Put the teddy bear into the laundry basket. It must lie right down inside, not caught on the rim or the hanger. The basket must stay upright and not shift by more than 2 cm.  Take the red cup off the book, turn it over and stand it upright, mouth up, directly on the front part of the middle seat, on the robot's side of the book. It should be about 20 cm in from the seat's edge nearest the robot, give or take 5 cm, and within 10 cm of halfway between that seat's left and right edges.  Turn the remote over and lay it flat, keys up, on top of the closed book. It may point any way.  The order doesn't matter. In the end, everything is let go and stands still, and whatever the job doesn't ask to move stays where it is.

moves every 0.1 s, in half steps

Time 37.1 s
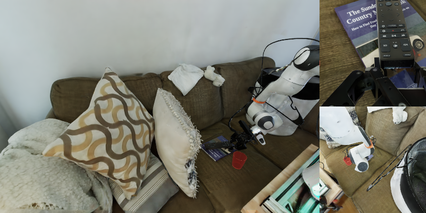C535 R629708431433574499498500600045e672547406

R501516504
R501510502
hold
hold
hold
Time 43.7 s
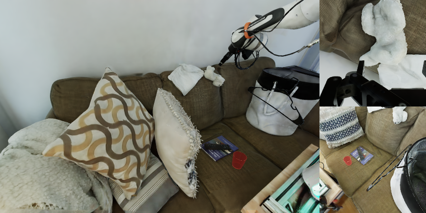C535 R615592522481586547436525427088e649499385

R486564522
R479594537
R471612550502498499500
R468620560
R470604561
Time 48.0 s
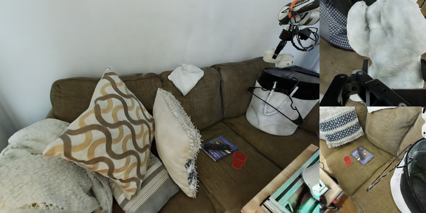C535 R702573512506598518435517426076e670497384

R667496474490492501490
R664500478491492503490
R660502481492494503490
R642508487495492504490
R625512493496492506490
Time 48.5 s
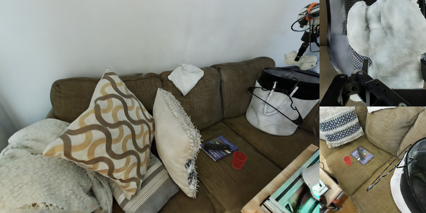C535 R736574507510599512435516425076e682505388

R584512499499492509490
R554512503499492511490
R519504506501492510490
R498498507501492510490
R487492505502492512490
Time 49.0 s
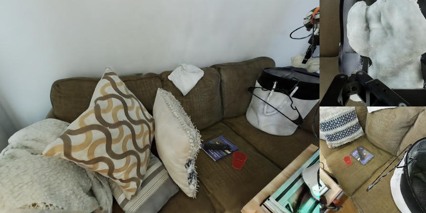C535 R747577507511599511435516425076e688513391

R484490501502492512490
R482490498502492512490
R484492497502492512490
R488494496501494510490
R494496496502496506490
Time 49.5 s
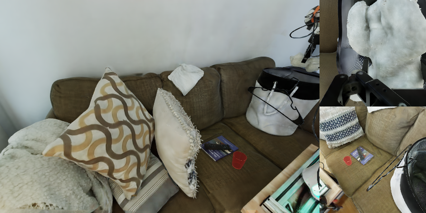C535 R746576508507599512437514424076e688514391

R496498495
R495498498
R495498498
R495498498
R497498497
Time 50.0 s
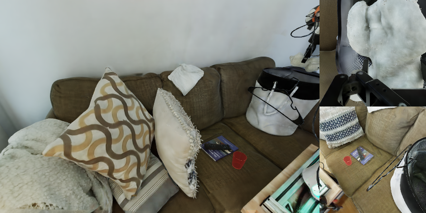C535 R745576508506599512438513423076e689514391

R498498494
R498498494
R499498496
hold
hold
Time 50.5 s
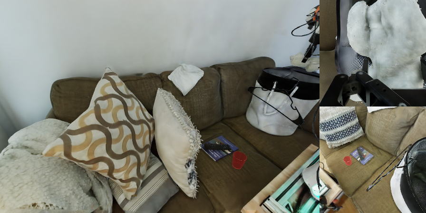C535 R745575507506599512438513423076e688513390

hold
hold
hold
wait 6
R504514499
R504528499
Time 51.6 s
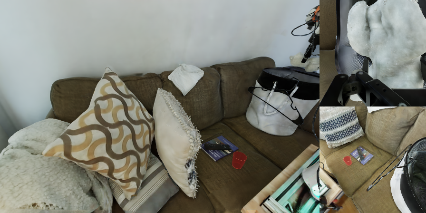C535 R745576507506599513438514423076e688512390

R504566499
R501598497496500501490
R501630497
R500650500494500502490
R501662504492500503490
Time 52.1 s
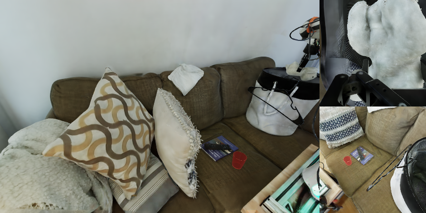C535 R745594506505599510437511423076e688515392

R500666506493500504490
R501664510493500504490
R502664512495500504490
R505652515497500503490
R506640519498500505490
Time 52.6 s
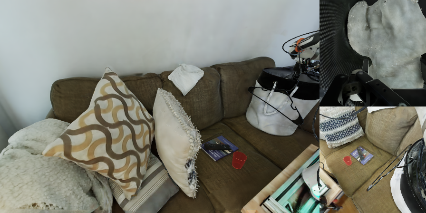C535 R744624504504600504437505422076e690527397

R507622521
R508610523
R508598525505502502490
R508590523506502504490
R507572521506502504490
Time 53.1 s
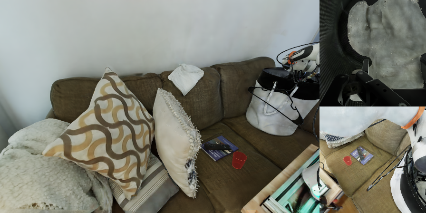C535 R744643504504600502438504422076e691539400

R507556521506502504490
R506534519506502504490
R505520520506504504490
R504512518506504504490
R503510516506504504490
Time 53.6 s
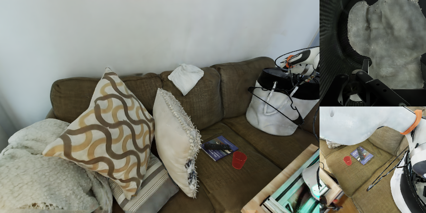C535 R745647505505600503438505422076e692544400

R503510514504502505490
R502512512504502505490
R504510511504502505490
R503506509
R503500508
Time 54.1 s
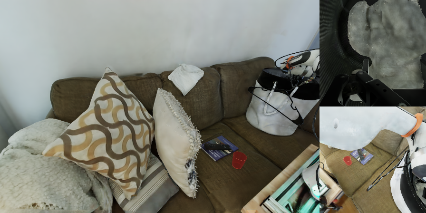C535 R745649506503600505437505423076e693547400

R499494504
R496494501
R495494498
R497496497
R498500494
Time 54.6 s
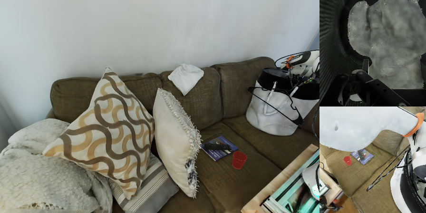C535 R745648507502600505437505423076e693548400

R498500494
R499500496
R499500496
R499500496
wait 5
R499498498499500498514
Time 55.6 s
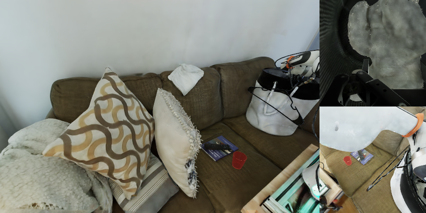C535 R745649507502600505437505422075e693548400

R499496498499500498512
R500496500499500498512
R502496499499500498507
R502496499
hold
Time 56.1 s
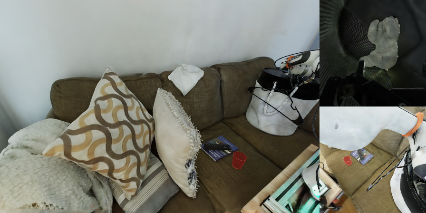C535 R745648507502600504437505422087e693548400

hold
hold
hold
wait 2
R500486500
R502472499
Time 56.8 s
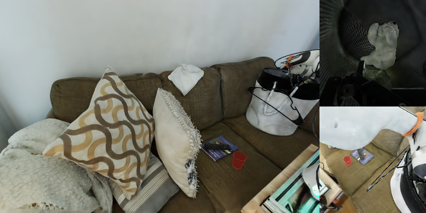C535 R745648507503600504437505422087e693546400

R502436499
R500406500
R499372496
R495352491501500502500
R494334489502500499500
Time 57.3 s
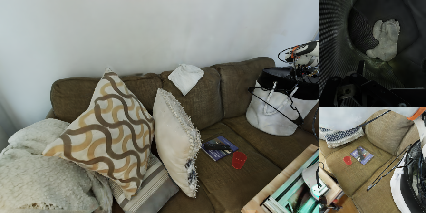C535 R746632509503600506437507422087e692538399

R493324486502500499500
R492320482502500499500
R492318482504500499500
R492326484503500497500
R495334485503500497500
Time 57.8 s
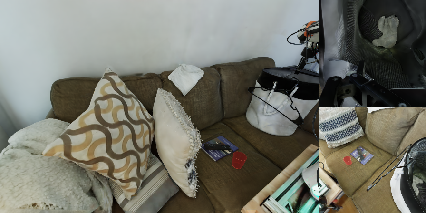C535 R746594508505599511437512423087e689518393

R496372489
R499404492501500497500
R501450497
R505482502
R506502504
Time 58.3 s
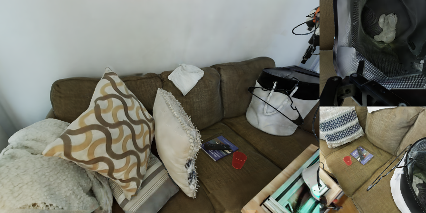C535 R745577507505599513437513423087e688511390

R506506504
R506506504
R506506504
R506506506
R506506506
R506502506
R504500507
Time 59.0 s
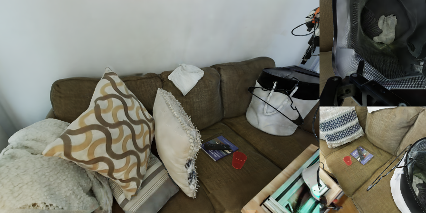C535 R745579506505599512437513423087e688512390

R504498505
R501498504
hold
hold
hold
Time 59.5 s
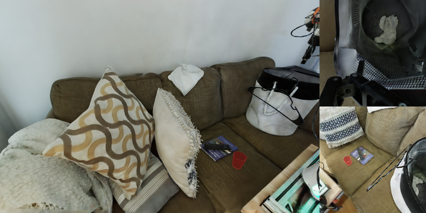C535 R745578507506599512437513423087e688513391

hold
hold
hold
hold
hold
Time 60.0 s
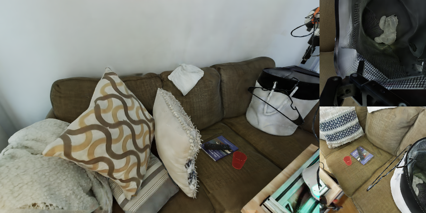C535 R745578507506599512437513423087e688513391

hold
hold
hold
hold
hold
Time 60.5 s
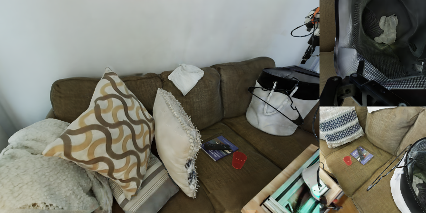C535 R745578507506599512437513423087e688513391

done
